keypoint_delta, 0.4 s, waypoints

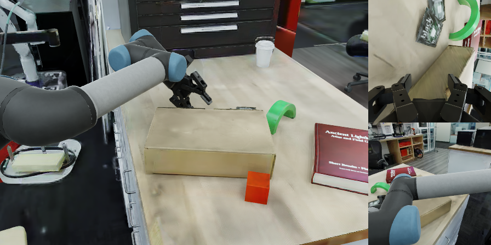R 53 513 919, 67 59 -46, 53 -80 -26, 60. Camera 574, 0 53 85, 100 0 0

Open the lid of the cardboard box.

R499506490498503499502495498
